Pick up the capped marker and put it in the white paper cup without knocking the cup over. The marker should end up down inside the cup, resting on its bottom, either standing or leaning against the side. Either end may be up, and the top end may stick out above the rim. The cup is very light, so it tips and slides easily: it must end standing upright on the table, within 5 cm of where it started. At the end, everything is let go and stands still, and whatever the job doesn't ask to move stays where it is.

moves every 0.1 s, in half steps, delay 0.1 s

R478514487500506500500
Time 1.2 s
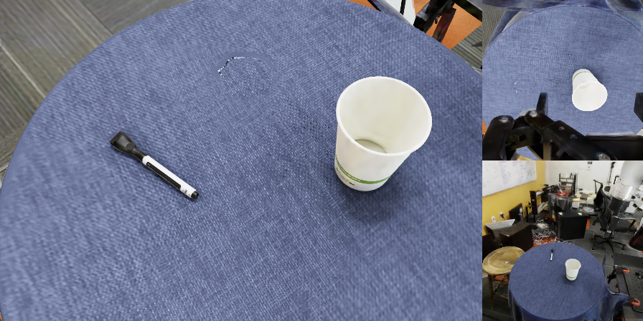C562 R551559344493599488562495421088e650465419

R455530474501514502500
R434542462501520502500
R423552458503524500500
R415554454504526499500
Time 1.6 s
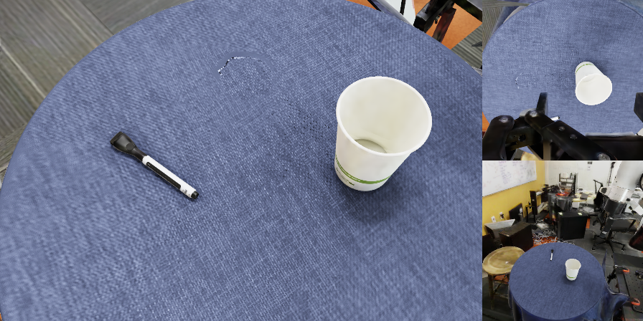C562 R545563340490599487556495418088e644462414

R414554452504526499500
R411554452504528499500
R411556452503528500500
R414556452503530500500
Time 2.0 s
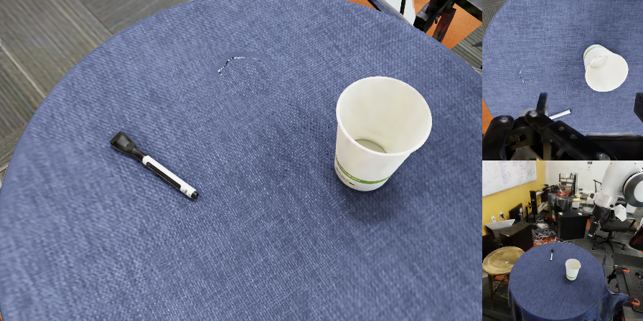C562 R533571333488599490546496411088e630457402

R414556452504530502500
R414556452504530502500
R414556455504530502500
R412558456504532502500
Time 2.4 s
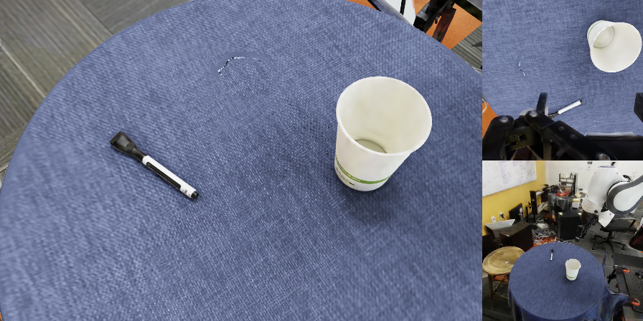C562 R523578327486599492533497406088e617457390

R412560456505534504500
R412560456504534505500
R414562455504534505500
R415562456504536505500
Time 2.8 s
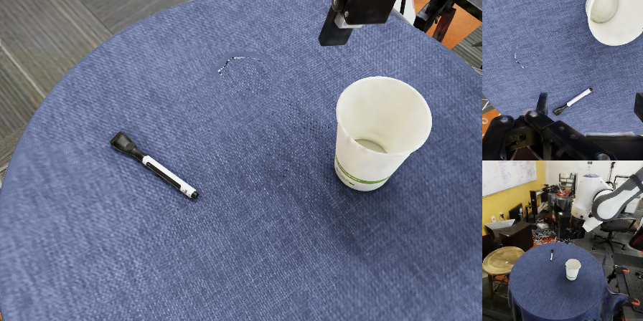C562 R512586321483598495517498401088e604460380

R419560458504536505500
R420562457504538505500
R420564457504540505500
R432554463504534505500
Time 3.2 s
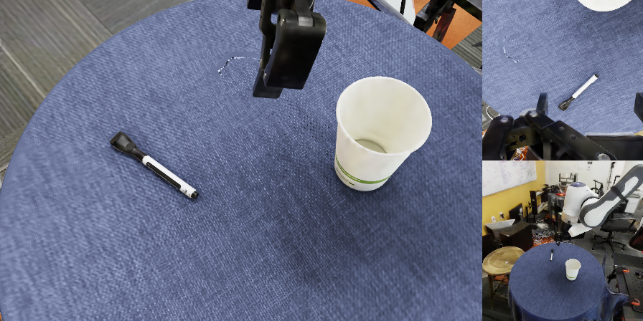C562 R502595315481598500498499400088e593465372

R432558463505538506500
R432560466505544506500
R446546475505534506500
R450548477505536506500
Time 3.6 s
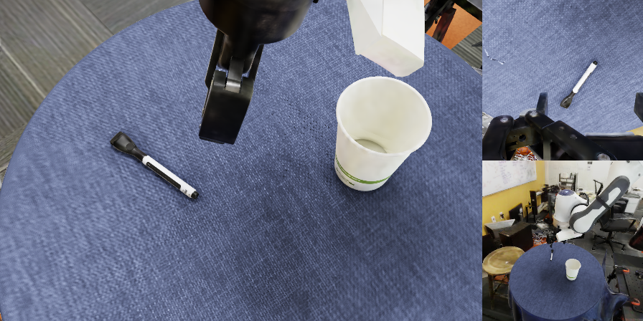C562 R493603310479598504479499402088e585471364

R454546482506536505500
R462538486505532504500
R467536490505532504500
R474532495507532502500
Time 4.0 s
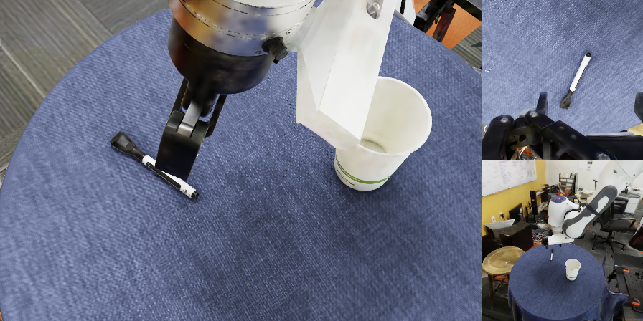C562 R488609307478597507464498407088e581477357

R478530497507532502500
R483524498507526502500
R489522498507526502500
R491522502507526502500
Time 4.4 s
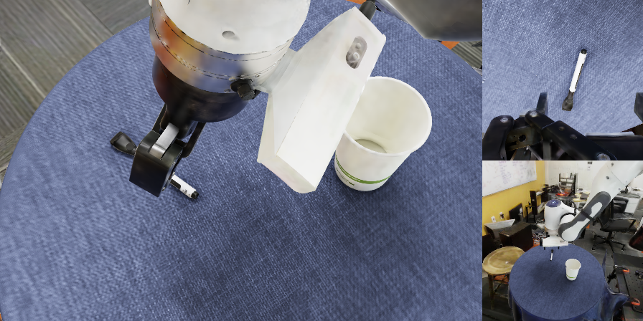C562 R486612306477597510452498412088e579481353

R494520502507526502500
R495520504506526501500
R495518504506522501500
R496514505504516499500
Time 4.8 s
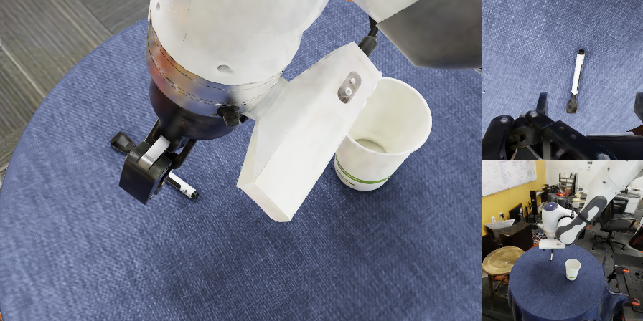C562 R485615306477596514442498418088e579484350

R498508504504510499500
R501504504504508499500
R504502505503506498500
R504500505503506498500
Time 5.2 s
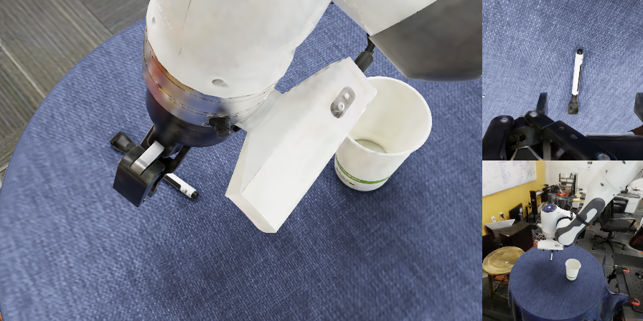C562 R484616305477596515440498420088e578485349

R505502506505504496500
R504502505
R503502500
hold
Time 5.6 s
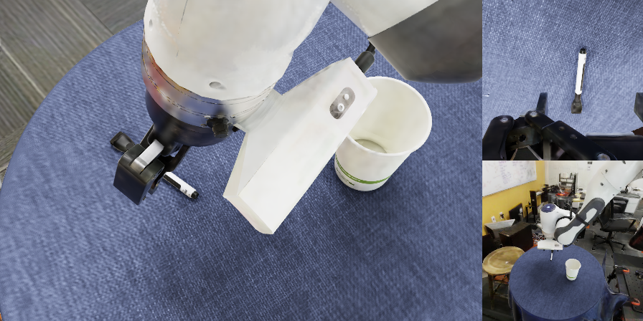C562 R485616306478596517439500421088e578485349

hold
hold
hold
hold
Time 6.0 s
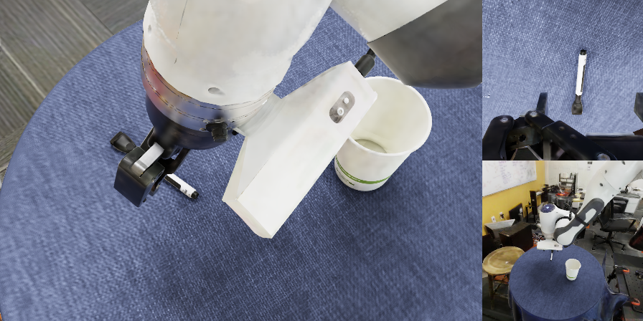C562 R485616306479596517439500421088e578485348

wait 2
R502528499500500500460
R503550498500502500460
R504562495498502501460
R500564493497500502463
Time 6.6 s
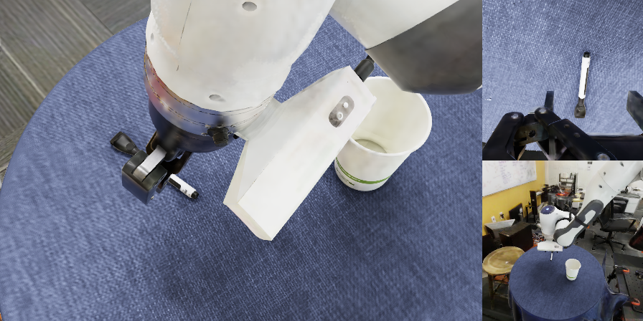C562 R486620307480596518438502421067e577487347

R496558491497500502472
R493548490497500502481
R493538490497500502491
R492530489
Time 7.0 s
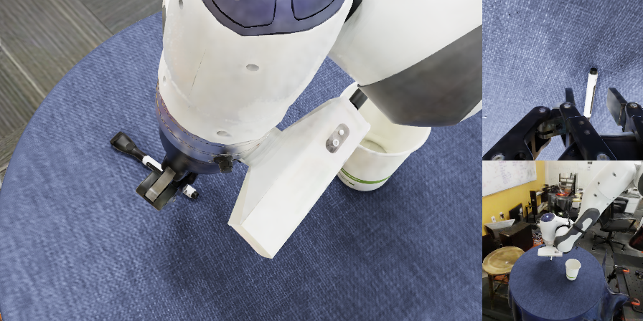C562 R486628307480596519438503422039e576492345

R493520490495498504500
R493516490495498504500
R494518492495498504500
R495520494
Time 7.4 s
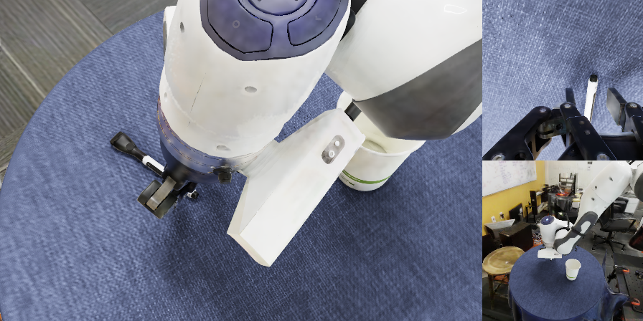C562 R486631307480596519438502421039e575494344

R495522494
R495518494
R492512493
R492508493
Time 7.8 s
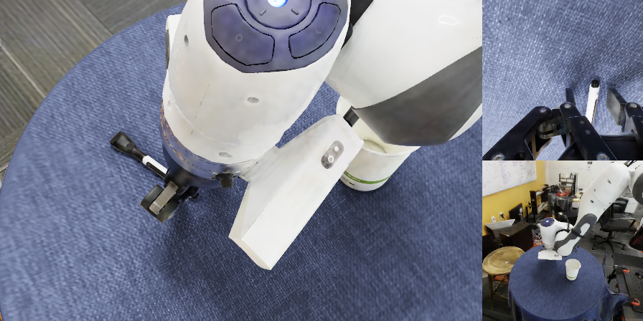C562 R486633307480596519438502421039e574495343

R492504493
R495502494
R495502494
R498504497
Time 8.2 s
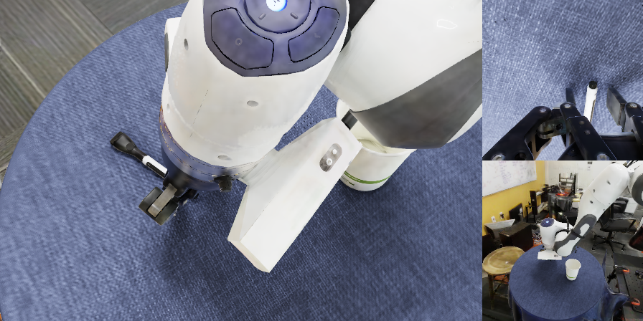C562 R485634306479596518438501421039e574495343

hold
hold
hold
hold
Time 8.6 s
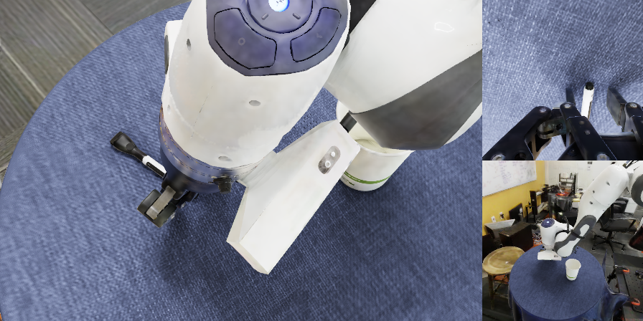C562 R485634305478596517439500421039e574496343

R504498502
R504498502
R504498502
R503498500
R503496500
R503496500
R503496500
R503496500500500500460
R503496500500500500460
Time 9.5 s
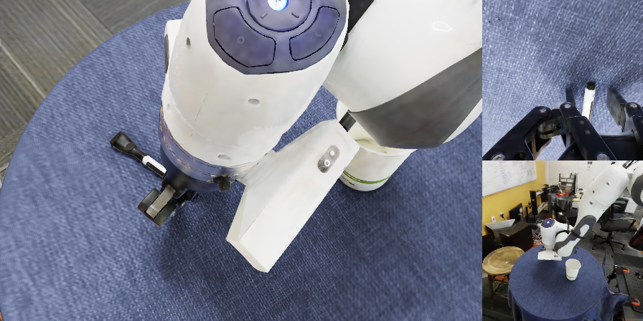C562 R485634306478596517438500421037e574496343

R503496500500500500463
R503496500500500500472
R502496499500500500481
R502498499500500500490
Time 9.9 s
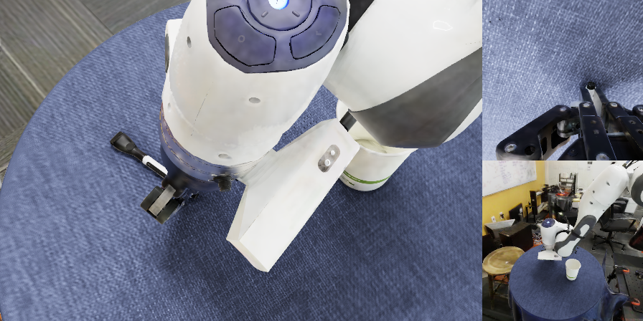C562 R485634306478596517438500421009e574496343

R502498499500500500490
R502500499500500500490
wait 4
R506462501497498492490
R514426502493498488490
R531390504487494472490
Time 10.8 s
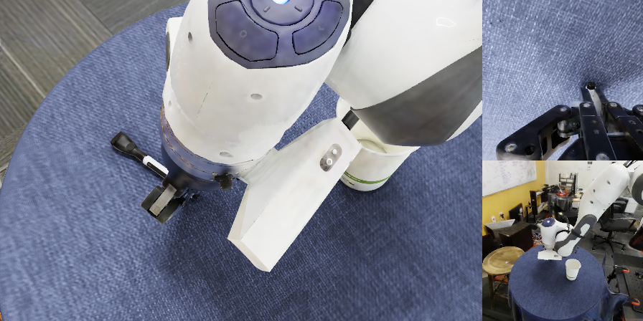C562 R485632305479597515438499421009e574493346

R546368511483488460490
R562362516477484452490
R573366518476482451490
R585380516474482449490
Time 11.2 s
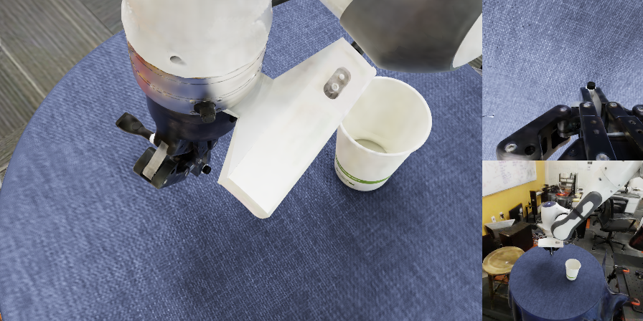C562 R491612305498600505441503419009e575482357

R594392512474482449490
R599406508473482450490
R599414506473482450490
R599422506471482452490
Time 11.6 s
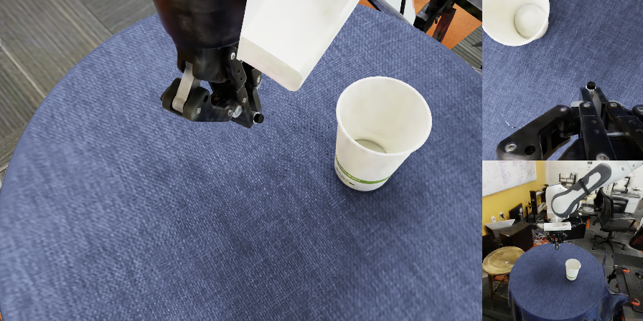C562 R505596307523597494448507415009e579474367

R599428506471484452490
R596436505471484452490
R591442504471486454490
R564460502478490467490
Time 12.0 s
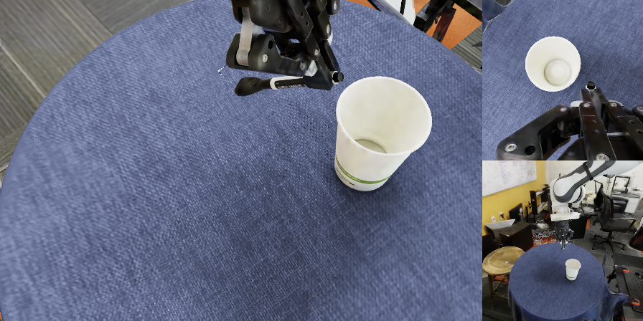C562 R520586308547587485456508411009e581471372

R558466501478490467490
R558468501476490465490
R550474500477490470490
R541480502478492471490
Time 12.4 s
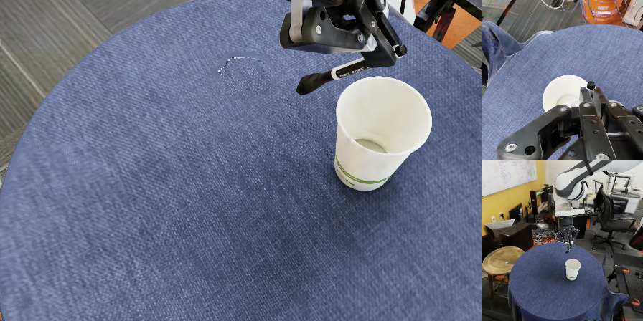C562 R530581309561577480461507408009e580471374

R536484501478492471490
R530488497480494473490
R522494496482494476490
R516498495483494478490
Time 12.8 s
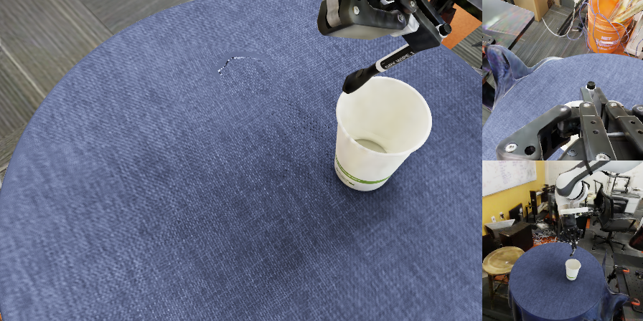C562 R537579311570567477465506407009e579471375

R511500494482496479490
R508500494482496479490
R505500494482496479490
R502500493483496478490
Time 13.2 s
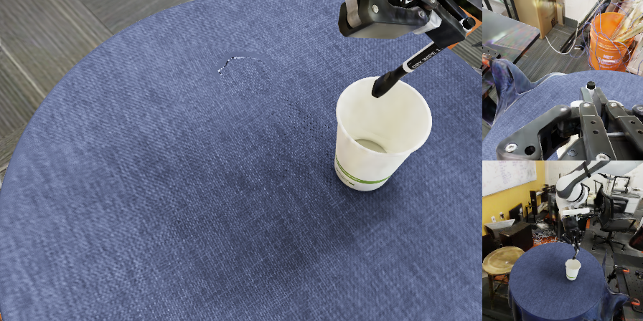C562 R541578312577559476467504406009e577473375

R497500492484496482490
R489500488488498487490
R483498488490500493490
R480498487491500494490
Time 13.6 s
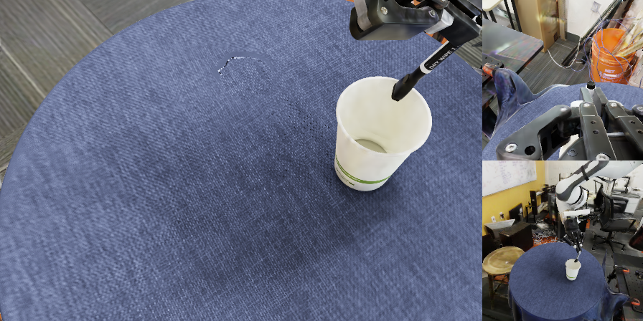C562 R543579312580554475469503405009e575474375

R482496489492500496490
R482496489492500496490
R483500490493500498490
R486502495
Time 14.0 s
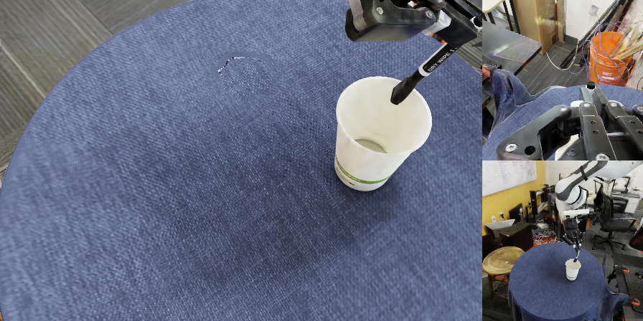C562 R542578311581553474469501405009e573475375

R493502498
hold
hold
hold
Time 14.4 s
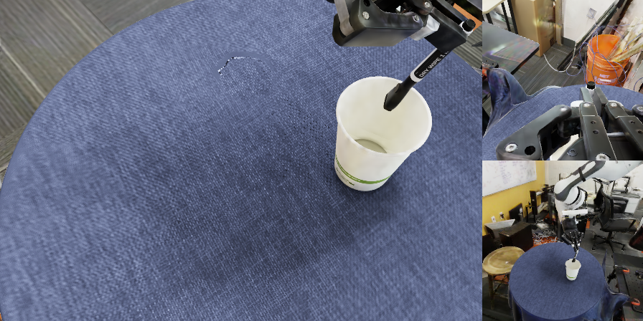C562 R540579311581551473469500405009e572477375

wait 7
R501528502
R500560503
R500568503
R494592502
R492602503
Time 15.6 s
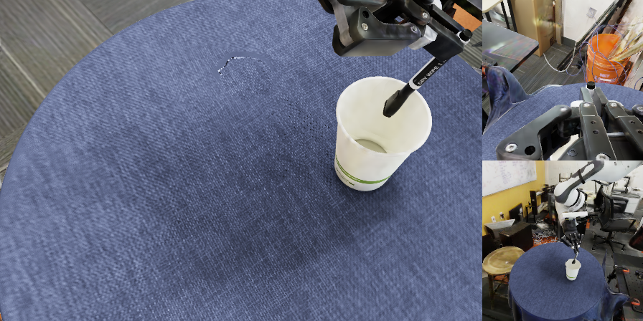C562 R541584310582551473468500405009e570479374

R490596503
R489590506
R486578505
R485568504
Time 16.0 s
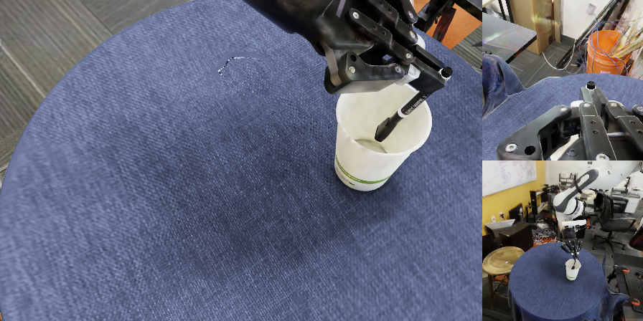C562 R541595311582550472468500405009e566483373

R482558503
R482550503
R484546505
R484544505
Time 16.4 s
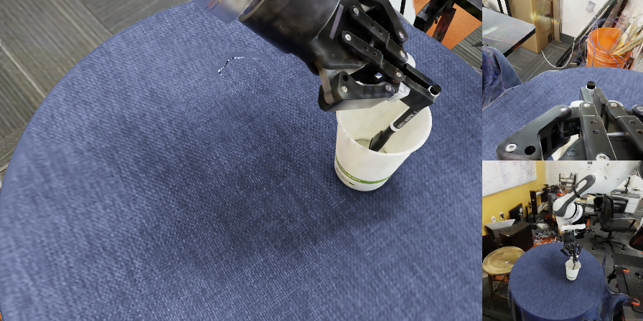C562 R541599311582550472467500405009e564486372

R486544505
R486544505
R486544505
R486540505
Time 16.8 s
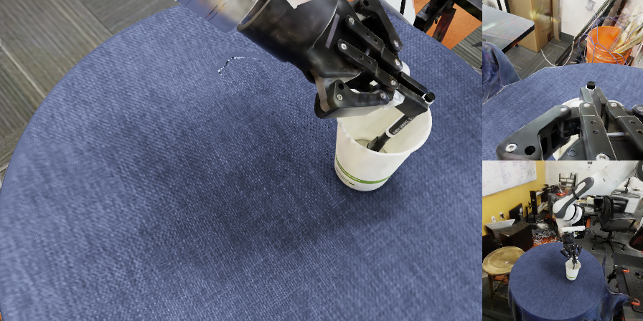C562 R540602310582550471467500406009e563487372

R486534505
R488530507
R488526507502496503490
R488526507502496503490
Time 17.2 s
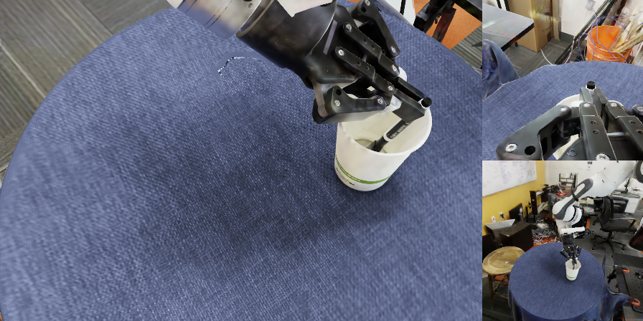C562 R540603311582550472467500405009e562488371

R489522506
R494516505
R497510502
hold
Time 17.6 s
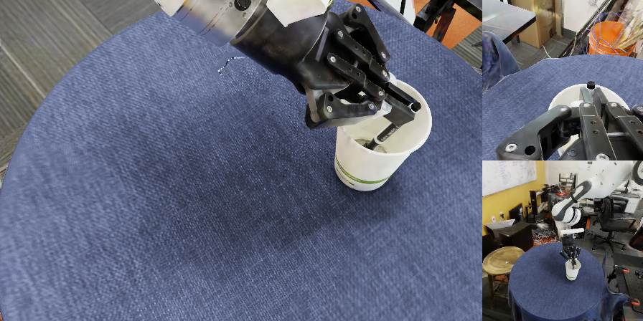C562 R539607311582551473469500405009e561490371

hold
R500496500
R501496502
R503496500
R503496500
R503496500
R503496500
R503496500
R503496500
R503496500500500500517
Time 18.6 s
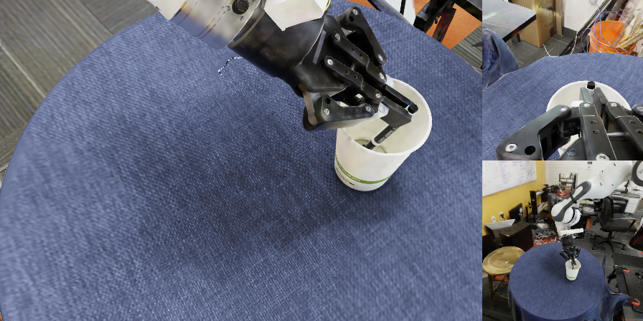C562 R538607311582551473469500405009e560490370

R503496500500500500517
R503496500500500500517
R503496500500500500509
R503496500
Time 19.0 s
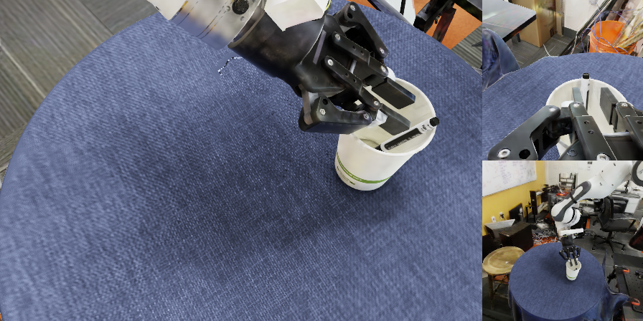C562 R538607311582551473469500405027e561490370

R504496502
R504498502
R504498502
hold
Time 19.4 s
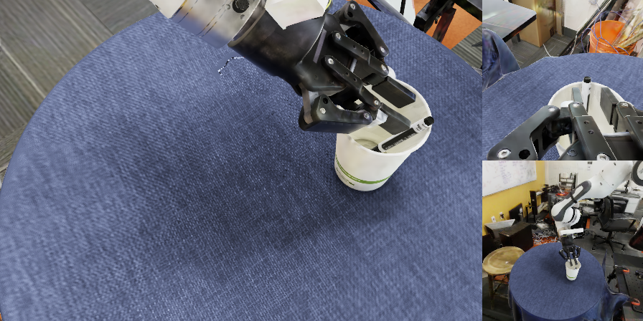C562 R539606311582552474469500405027e561490370

hold
hold
R498476501
R496452501
R488424504
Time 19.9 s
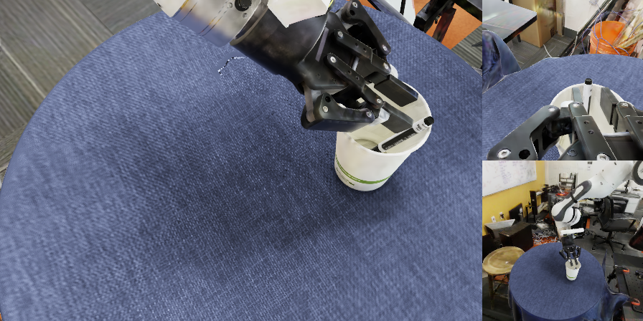C562 R539605311582551474469500405027e562488371

R480406507
R462394513
R449390518
R454422515504504499500
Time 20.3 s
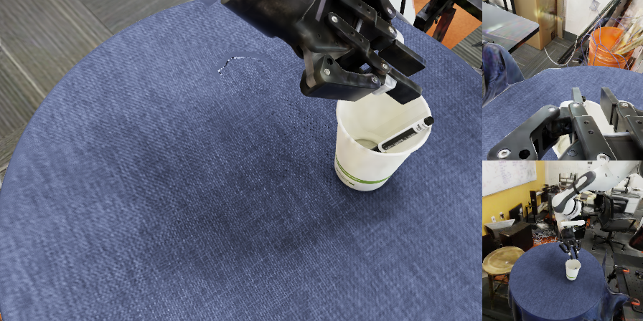C562 R536590312581552474470498405027e565484373

R467458510506504498500
R482488503505502496500
R492504499505502496500
R492508499504500495500
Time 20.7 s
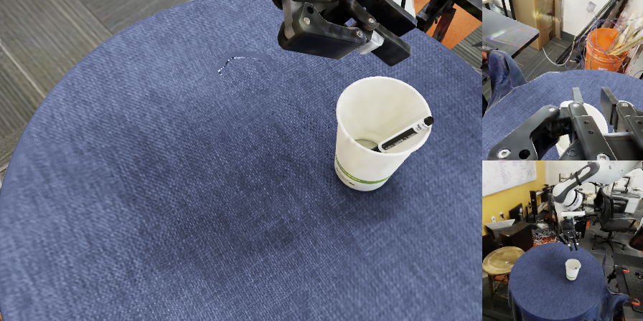C562 R533584314581553473469498405027e567482374

R492508499505500496500
R492506499
R490506497
R492502496
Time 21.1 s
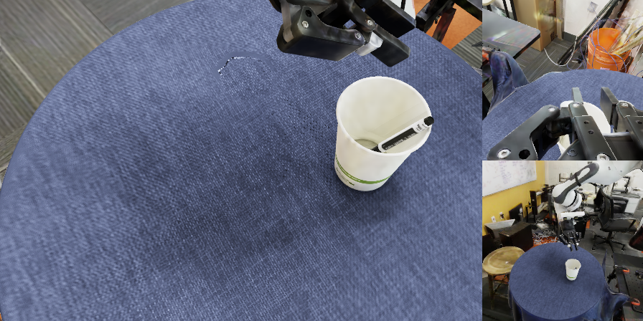C562 R532585314581552474469500405027e566483374

R495500496
hold
hold
hold
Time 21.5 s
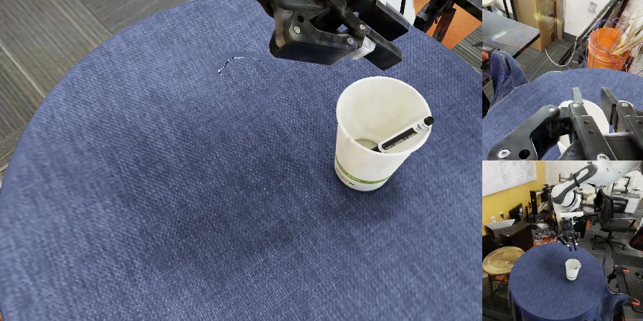C562 R531585313581552474469500405027e565484374

hold
hold
hold
hold
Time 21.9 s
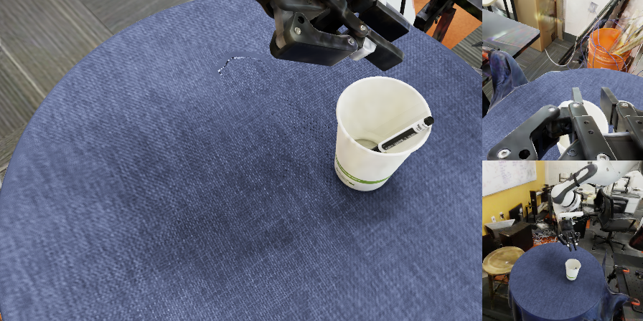C562 R531585313581552474469500405027e565484374

hold
hold
hold
hold
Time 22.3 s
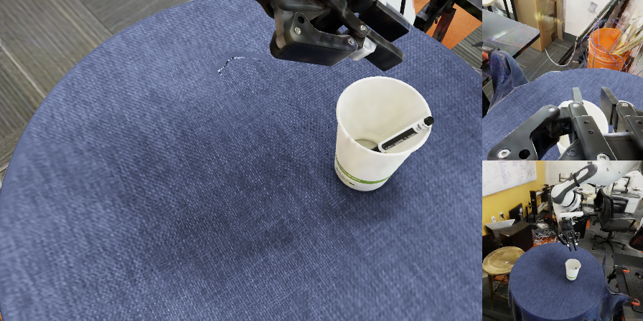C562 R531585313581552474469500405027e565484374

hold
hold
hold
hold
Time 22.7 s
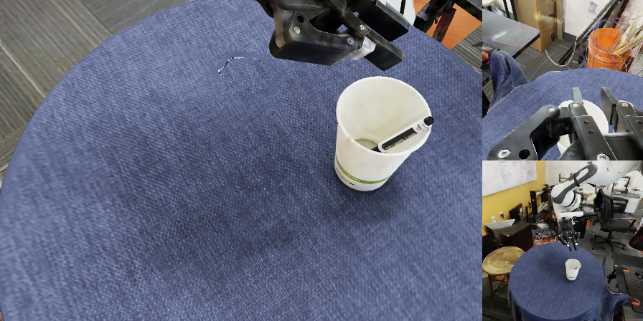C562 R531585313581552474469500405027e565484374

done
